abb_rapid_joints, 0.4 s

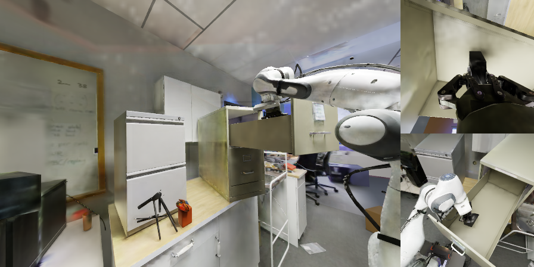R joints 4 -9 -22 -66 -23 65 62, 363 -266 549, -1 -30 -95, 100 -2 0, 36. Camera 49 521 540, 81 -59 2, -59 -81 -3
MoveAbsJ [3.8,-8.5,-22.4,-66.5,-23.1,64.7,61.8], vmax, fine, tool0;
g_MoveTo 36.4;

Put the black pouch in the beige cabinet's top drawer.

MoveAbsJ [4.1,-10.5,-22.4,-70.2,-21.0,66.0,62.7], vmax, fine, tool0;
g_MoveTo 0.0;
